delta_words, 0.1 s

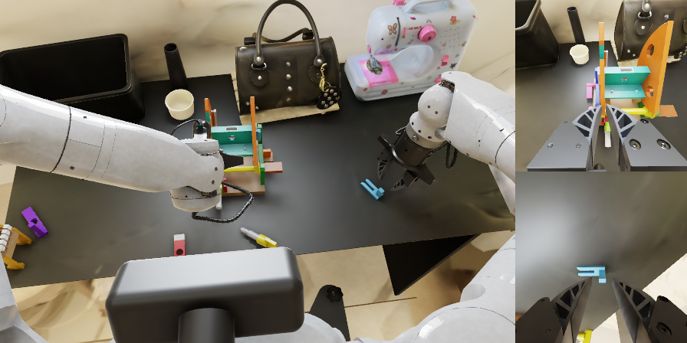R 302 801 446, -20 97 -16, 60 0 -80, 32. L -104 711 457, -4 79 61, 100 0 6, 16. Camera 856, 0 86 51, 100 0 0

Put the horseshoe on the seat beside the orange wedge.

R left 2 down 14 near 3 tipaway 0 close 1 L tipaway 0 open 1
